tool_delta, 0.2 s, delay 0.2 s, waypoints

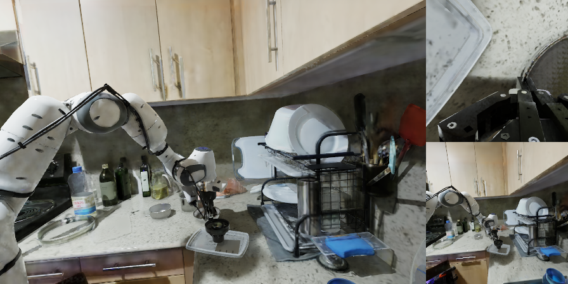R -46 456 909, 1 98 22, -31 -20 93, 3. Camera 481, -1 11 99, 100 7 0

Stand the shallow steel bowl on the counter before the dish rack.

R506499496499501499497
